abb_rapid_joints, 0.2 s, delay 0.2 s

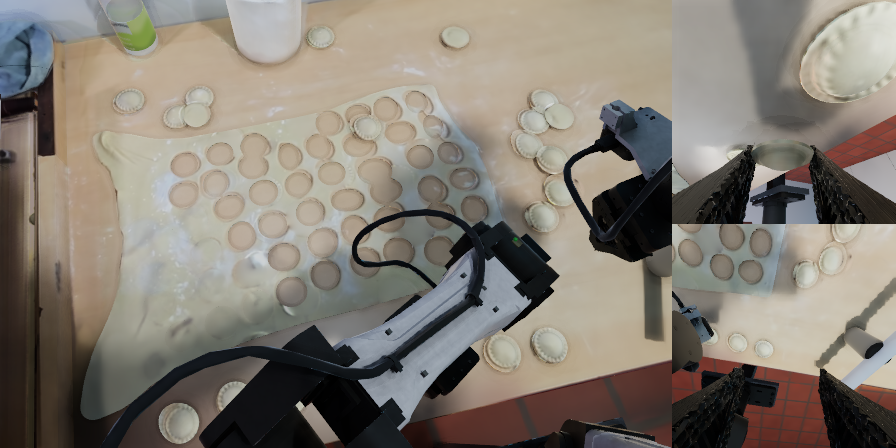R joints -23 82 83 -88 -3 -33, 225 -312 201, 7 3 -100, 17 -98 -1, 63. L joints -63 129 101 -83 1 -3, 152 -76 30, -19 32 -93, -87 -50 0, 45. Camera 94 23 696, 37 -8 -92, -21 -98 0
T_ROB_R: MoveAbsJ [-22.6,81.8,83.4,-88.2,-2.6,-32.8], vmax, fine, tool0;
T_ROB_R: g_MoveTo 62.9;
T_ROB_L: MoveAbsJ [-63.2,129.4,101.1,-83.0,1.3,-3.2], vmax, fine, tool0;
T_ROB_L: g_MoveTo 44.6;

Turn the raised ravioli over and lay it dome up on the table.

T_ROB_L: MoveAbsJ [-63.2,130.1,100.6,-81.3,1.5,-3.1], vmax, fine, tool0;
T_ROB_L: g_MoveTo 59.6;
